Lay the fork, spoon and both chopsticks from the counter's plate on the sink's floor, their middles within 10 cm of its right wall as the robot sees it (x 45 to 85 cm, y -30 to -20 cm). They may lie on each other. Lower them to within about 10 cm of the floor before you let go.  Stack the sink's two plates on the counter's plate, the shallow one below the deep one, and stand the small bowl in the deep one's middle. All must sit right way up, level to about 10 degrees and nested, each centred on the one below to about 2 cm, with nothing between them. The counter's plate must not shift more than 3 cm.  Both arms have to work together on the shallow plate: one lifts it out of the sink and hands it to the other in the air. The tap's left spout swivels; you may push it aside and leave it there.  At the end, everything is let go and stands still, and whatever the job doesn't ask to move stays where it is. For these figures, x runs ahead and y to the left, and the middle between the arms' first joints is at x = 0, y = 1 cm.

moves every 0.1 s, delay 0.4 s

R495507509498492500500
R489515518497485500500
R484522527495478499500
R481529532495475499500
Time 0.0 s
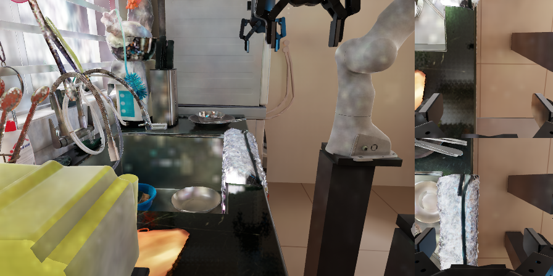C518 R545502484503600502600497493085e663431475 L536502359502600501600498493085e654431350

R480532532495473498500
R479532530495473498500
R479531529495472498500
R478529529496472499500
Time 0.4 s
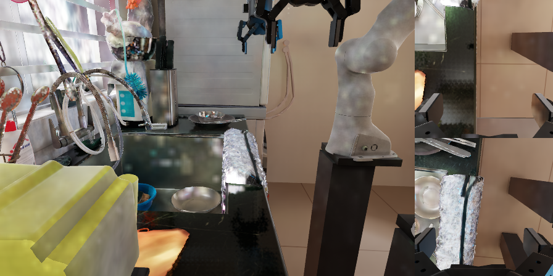C518 R542505491502600499600498509085e660429477 L536502359502600501600498493085e654431350

R477527531496472499500
R477527531496472499500
R476527532496472499500
R476527532496472498500
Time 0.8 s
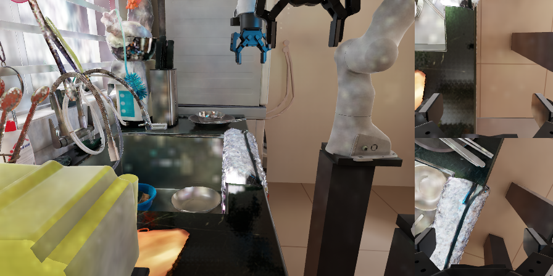C518 R538513498504600494595498531085e652426481 L536502359502600501600498493085e654431350

R476528533496472498500
R475528532495472498500
R480521523496480499500
R480520520496482499500
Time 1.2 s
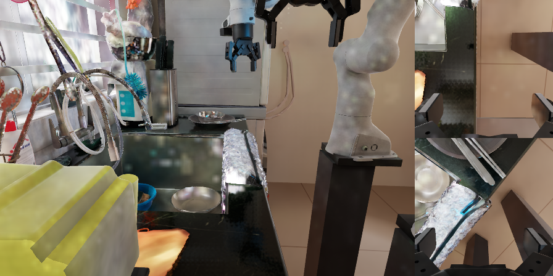C518 R533521508506599490581501558085e640423485 L536502359502600501600498493085e654431350

R481518517496483499500
R482517516496483500500
R485513512497488500500
R486512511497489500500
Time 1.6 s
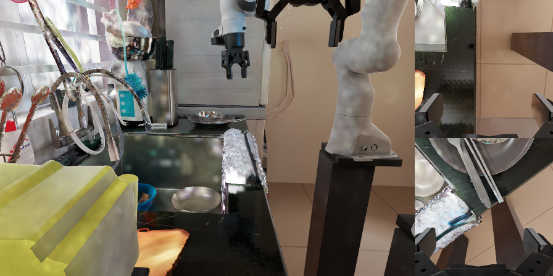C518 R529528517510599489567502575085e629422487 L536502359502600501600498493085e654431350

R488511509497490500500
R488510508497491500500
R489510508497492500500
R490510507497492500500
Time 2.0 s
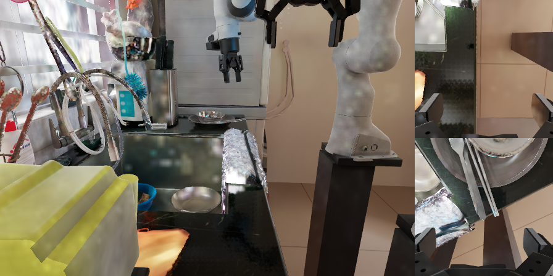C518 R526531521512598488556503583085e621422488 L536502359502600501600498493085e654431350

R491510507498492500500
R491510507498493500500
R492509505498494500500
R493507503498496500500
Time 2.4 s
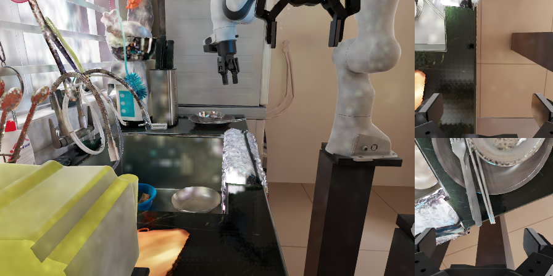C518 R524533524513598487549505587085e616423488 L536502359502600501600498493085e654431350

R494505502498497500500
R495504501
R495503500
R496503500
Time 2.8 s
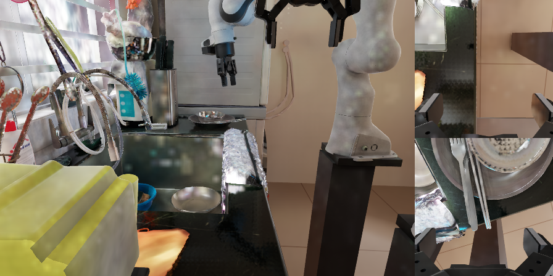C518 R523535526515598487545505589085e613423488 L536502359502600501600498493085e654431350

R497503500
R498503500
hold
hold
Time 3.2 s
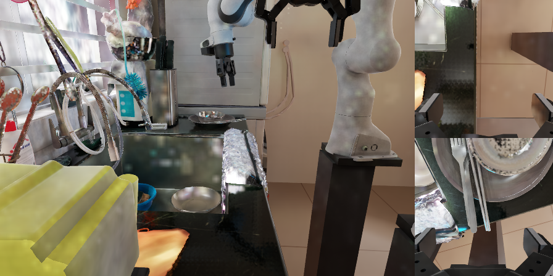C518 R522535526514598486544506590085e612423488 L536502359502600501600498493085e654431350

hold
hold
hold
hold
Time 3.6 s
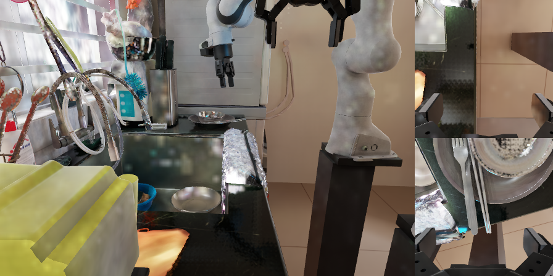C518 R521536526515598486543507590085e611424488 L536502359502600501600498493085e654431350

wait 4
R505508499493499501460
R509517499486497502460
R514526501481496502460
R519532503478495501460
R520535504478495501460
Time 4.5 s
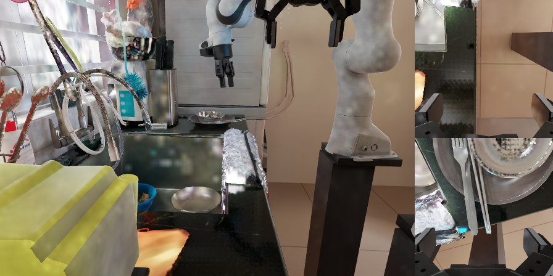C518 R521536526514598484543508590081e610424488 L536502359502600501600498493085e654431350

R519535503477494501462
R516534503477494501471
R514532503477494501480
R512530505479494501489
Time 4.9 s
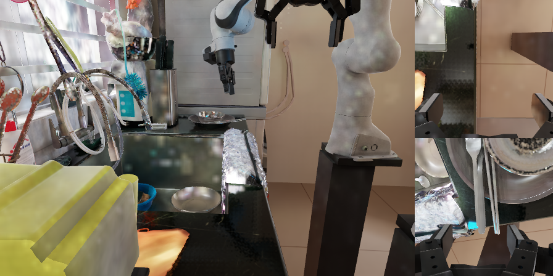C518 R525543525511593465538529588045e605425489 L536502359502600501600498493085e654431350

R510528505481495501500
R508524504483495500500
R504517503488496499500
R503514502490497499500
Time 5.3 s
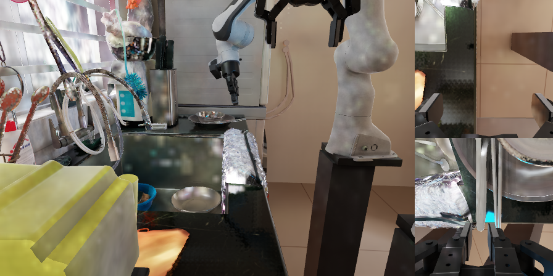C518 R530551525511583445533549581015e595429492 L536502359502600501600498493085e654431350

R502511501491497500500
R503510500491498500500
R504510500491498500500
R505511501491498499500
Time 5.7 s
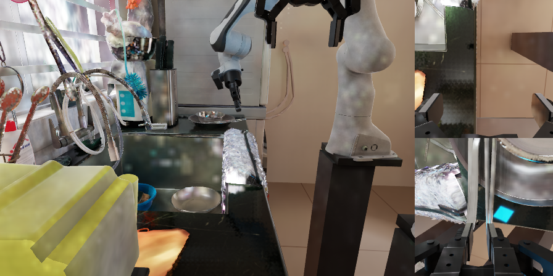C518 R532557526512575435529560575015e586434496 L536502359502600501600498493085e654431350

R505511501491498499500
R504510501492498499500
R503507501494499499500
R502505500496499499500
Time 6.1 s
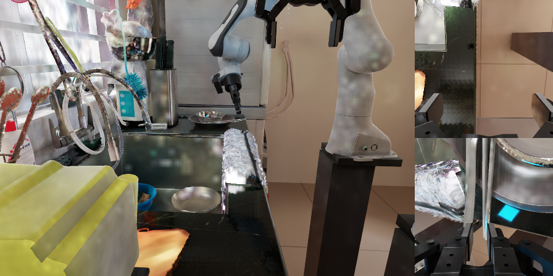C518 R533560526513570430527565571015e582437498 L536502359502600501600498493085e654431350

R501502500497500499500
hold
hold
hold
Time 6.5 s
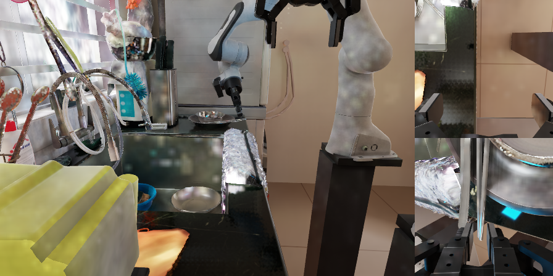C518 R534562526514567427526568568015e579440500 L536502359502600501600498493085e654431350

hold
R501502500
hold
hold
